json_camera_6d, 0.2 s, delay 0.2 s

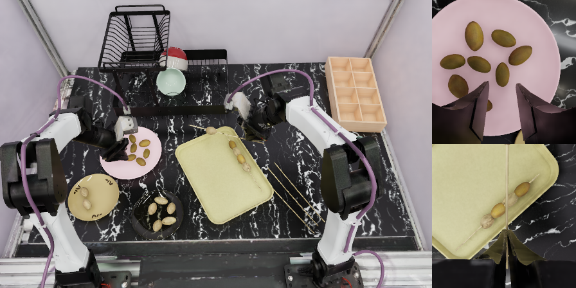R 95 -21 985, -58 29 76, 26 -82 50, 2. L -288 26 1044, 62 23 75, 32 80 -51, 34. Camera 956, -1 -53 -85
{"right": {"position": [0.095, -0.021, 0.985], "rotation": [-0.772, -0.488, -0.407, 0.256, -0.825, 0.504], "gripper": 0.002}, "left": {"position": [-0.288, 0.026, 1.044], "rotation": [0.714, -0.558, -0.423, 0.322, 0.798, -0.510], "gripper": 0.034}}

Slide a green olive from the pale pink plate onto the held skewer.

{"right": {"position": [0.095, -0.020, 0.985], "rotation": [-0.773, -0.489, -0.405, 0.256, -0.824, 0.506], "gripper": 0.000}, "left": {"position": [-0.290, 0.038, 1.065], "rotation": [0.721, -0.549, -0.424, 0.320, 0.806, -0.499], "gripper": 0.034}}
